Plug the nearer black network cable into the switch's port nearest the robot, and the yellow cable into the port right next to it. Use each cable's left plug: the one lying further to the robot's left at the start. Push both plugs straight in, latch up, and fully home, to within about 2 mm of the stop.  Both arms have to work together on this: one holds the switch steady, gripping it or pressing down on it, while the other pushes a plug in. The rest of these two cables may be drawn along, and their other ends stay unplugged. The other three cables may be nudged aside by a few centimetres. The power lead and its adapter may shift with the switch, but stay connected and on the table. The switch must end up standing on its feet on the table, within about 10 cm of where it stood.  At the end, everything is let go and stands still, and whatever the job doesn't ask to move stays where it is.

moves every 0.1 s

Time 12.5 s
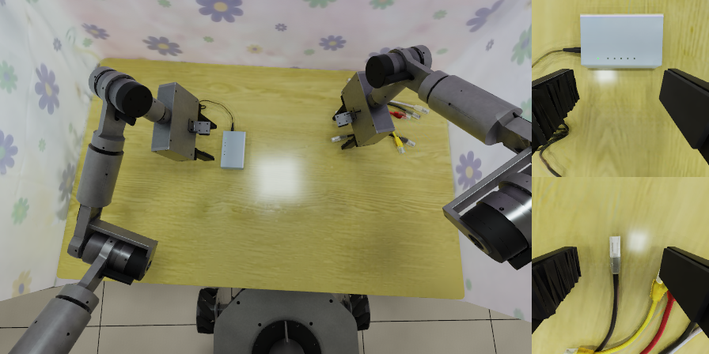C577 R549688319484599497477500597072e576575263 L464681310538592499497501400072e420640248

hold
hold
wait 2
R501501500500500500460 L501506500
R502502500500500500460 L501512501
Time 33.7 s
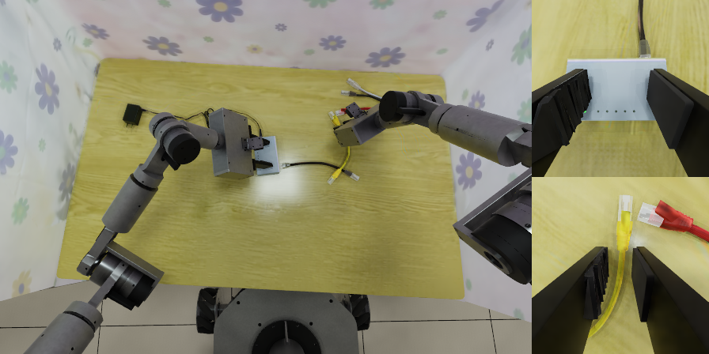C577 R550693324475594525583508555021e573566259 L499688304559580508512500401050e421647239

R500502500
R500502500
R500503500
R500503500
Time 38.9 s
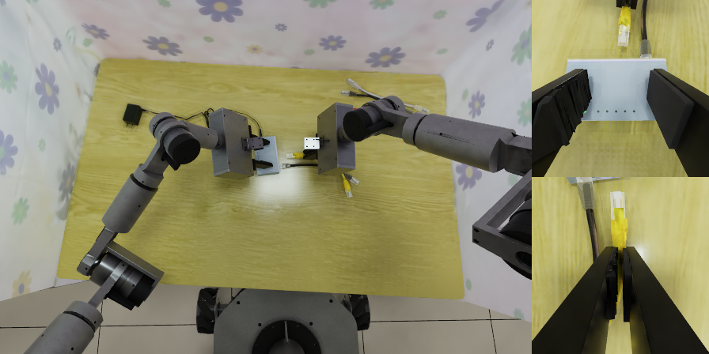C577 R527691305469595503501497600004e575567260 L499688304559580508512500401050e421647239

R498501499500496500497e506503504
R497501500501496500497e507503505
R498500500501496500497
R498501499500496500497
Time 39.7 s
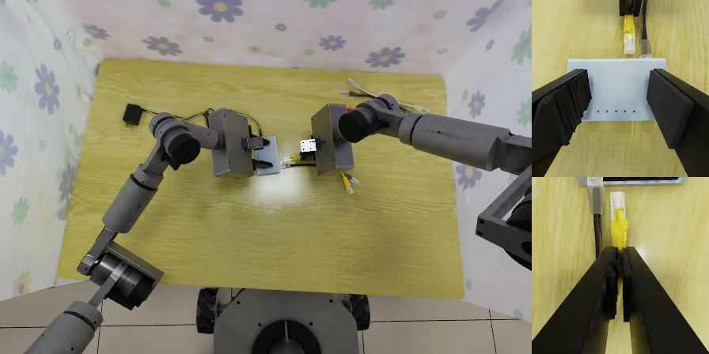C577 R525692304469595501491496600004e576569261 L499688304559580508512500401050e421647239

hold
hold
R498500500e499501499
R494500499e497502499
R493500499e497502499
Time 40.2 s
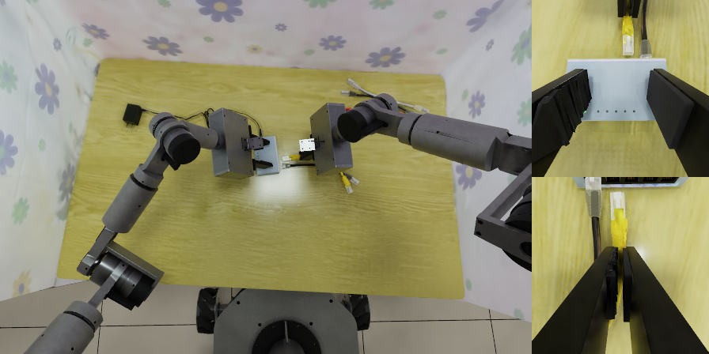C577 R524692304469595501491496600004e576569261 L499688304559580508512500401050e421647239

R496500499e499501499
hold
hold
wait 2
R496500499e499502500
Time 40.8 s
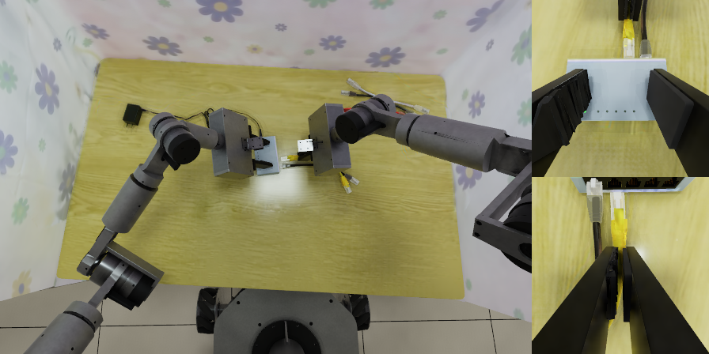C577 R523692304469595501491496600004e575570261 L499688304559580508512500401050e421647239

R488502496499499502497e497506499
R487502496e497508499
R494502497e498505500
R498501499
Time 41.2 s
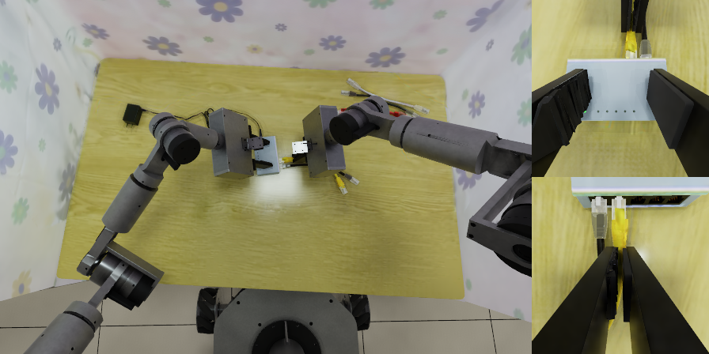C577 R520692303468595500490497599004e575571260 L499688304559580508512500401050e421647239

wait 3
R499500500
R498500499
R497500499
R498500500
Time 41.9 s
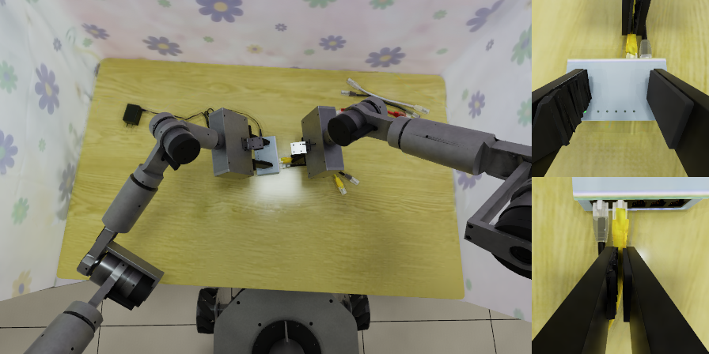C577 R519692303468595500490497599004e574572260 L499688304559580508512500401050e421647239

R498500500
R498500500
R497500500e504503503
R498500500e505503503
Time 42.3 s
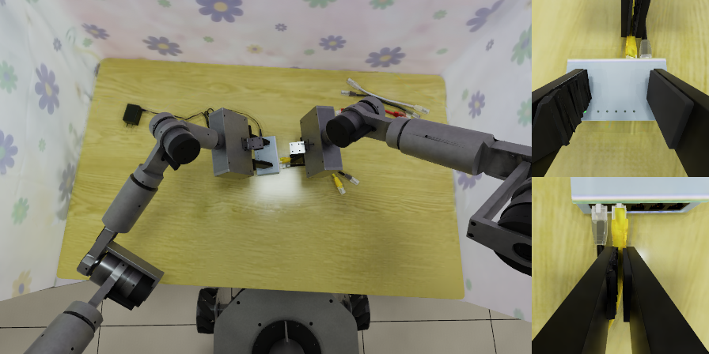C577 R518692303468595500490497599004e575572261 L499688304559580508512500401050e421647239

R497499499
R497500499
R497500500
R497500500
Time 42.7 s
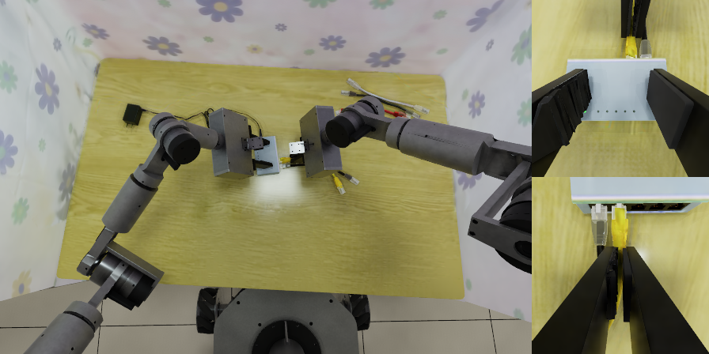C577 R518693303468595500490497599004e575573261 L499688304559580508512500401050e421647239

R498500499
hold
hold
hold
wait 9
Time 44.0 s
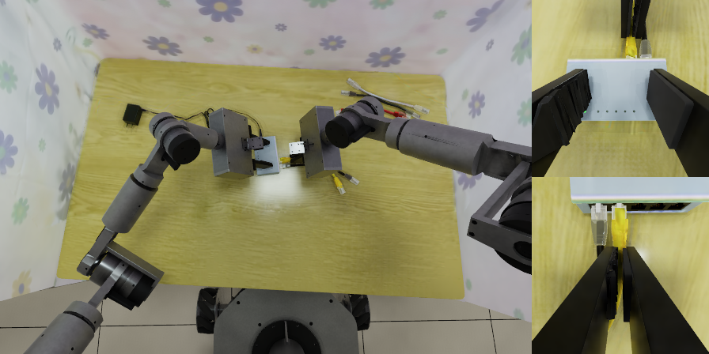C577 R518693303469595500490497599004e575573261 L499688304559580508512500401050e421647239

R500500500499500501514
R501500501499500501509
R502494502 L499496500
R502488502 L499493500
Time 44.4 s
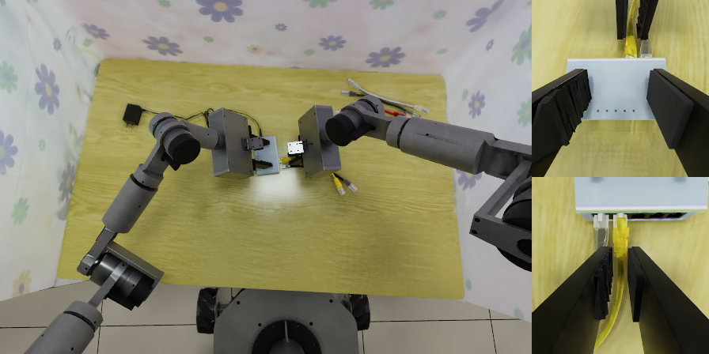C577 R517691302467594499490497599013e575572261 L499688304559580507512500401050e421647239

R500491501 L500495501
R499491501500500500535 L498493500
R499488501500500500535 L497488500
R498486502501501500512 L496486500
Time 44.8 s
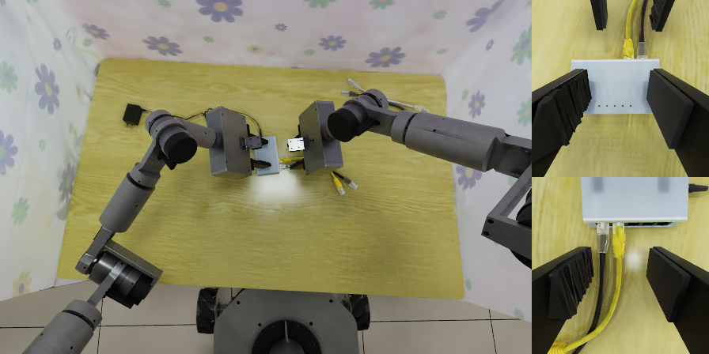C577 R517687303467594499490497599049e576569261 L498684304559581507512500401050e421647240

R498486502 L496486500
R499490501e506495502 L497490501
R499490502e508497503 L496491500
R499488502 L493490499
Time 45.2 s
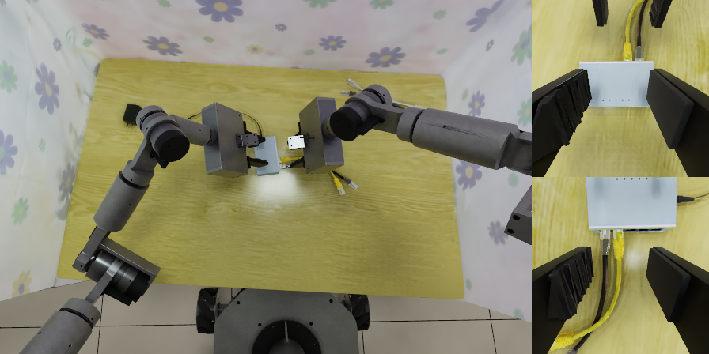C577 R516682303467594500491497600049e577565261 L496680303559581507512500401050e420646241

R499487502 L492489500
R499487503 L492488500
R498488503 L493489500
R499493501 L496494501
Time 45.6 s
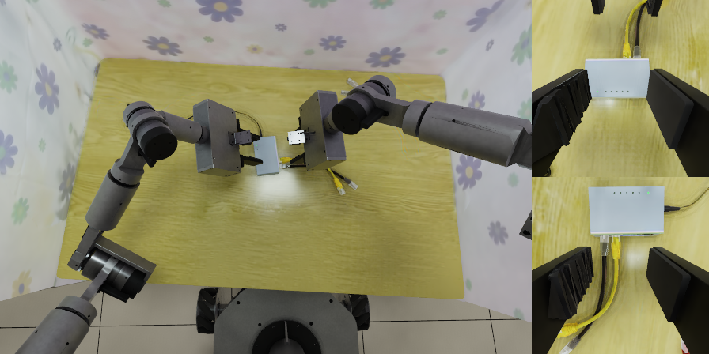C577 R516677304467594500490497599049e578563260 L493675303559581507512500401050e418645242

R500498501 L499498500
hold
hold
hold
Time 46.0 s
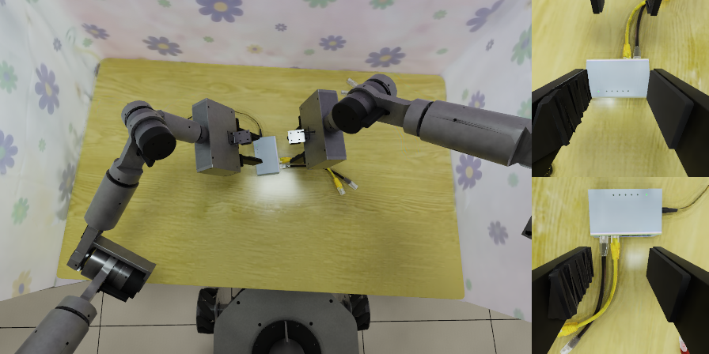C577 R516677304467594500490497599049e578562260 L493675303559580507512500401050e418645242

hold
hold
hold
hold
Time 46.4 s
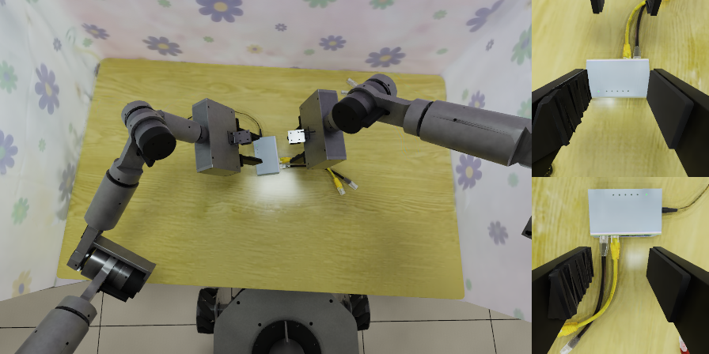C577 R516677304467594500490497599049e578562260 L493675303559580507512500401050e418645242

hold
hold
hold
hold
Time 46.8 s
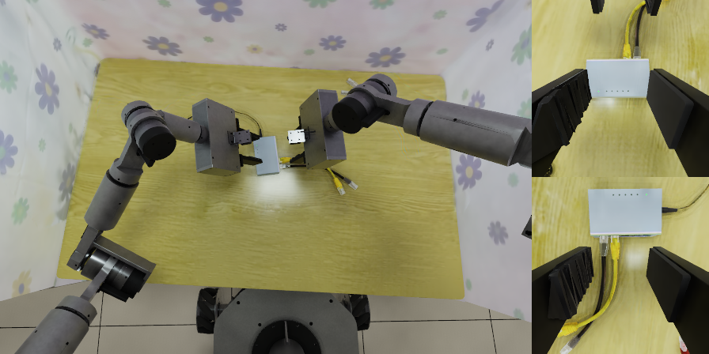C577 R516677304467594500490497599049e578562260 L493675303559580507512500401050e418645242

hold
hold
hold
hold
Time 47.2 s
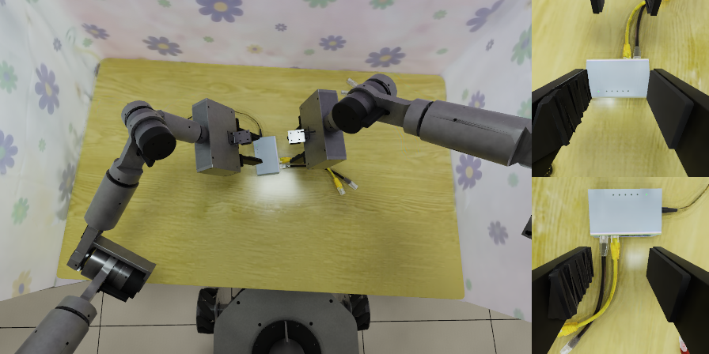C577 R516677304467594500490497599049e578562260 L493675303559580507512500401050e418645242

done
